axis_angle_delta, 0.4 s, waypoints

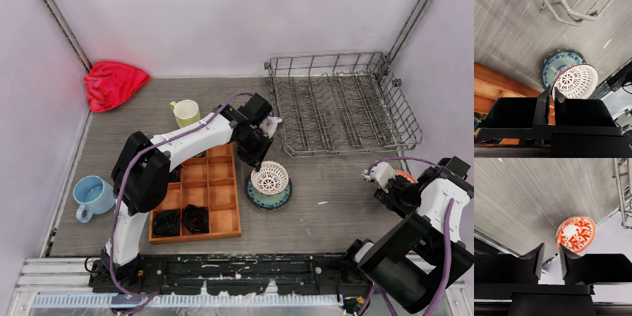R 178 -442 84, 40 13 -91, 77 -58 26, 32. L 295 -61 87, 7 -42 -90, -67 -69 27, 4. Camera -114 -8 855, 50 1 -87, -1 -100 -2

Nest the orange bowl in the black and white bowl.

right position: 1.0 -0.8 -1.7; rotation: -0.87 -0.35 -0.34 1.0; gripper: 3.2
left position: -0.1 -0.3 -1.4; rotation: -0.16 -0.98 -0.11 0.4; gripper: 0.0
